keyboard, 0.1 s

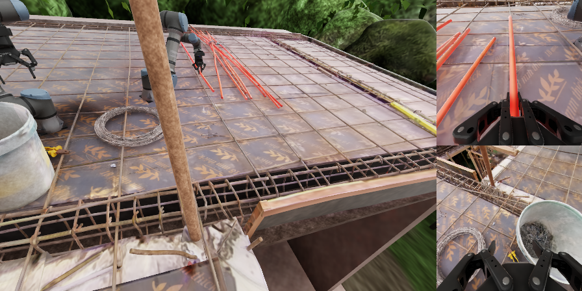R -703 371 756, 37 87 -32, -68 2 -73, 88. L -100 710 1979, 19 77 -60, -95 0 -30, 21. Camera 796, 6 62 78, 99 -10 0

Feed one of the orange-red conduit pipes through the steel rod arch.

L> d1 s6 x21
